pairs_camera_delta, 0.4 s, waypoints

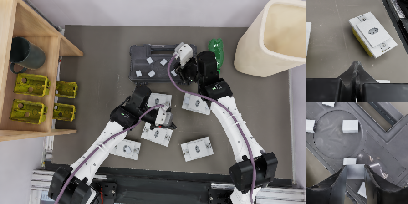R 108 -142 765, -54 -48 69, 70 -71 6, 26. L 82 96 708, 92 36 15, -31 91 -29, 0. Camera 861, -6 -11 -99

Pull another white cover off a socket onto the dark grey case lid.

R: position x=-10 y=-51 z=+8 rotation rx=+4.3 ry=+0.4 rz=+11.0 grip=-26 | L: position x=+0 y=-1 z=+3 rotation rx=-0.1 ry=-0.4 rz=+0.0
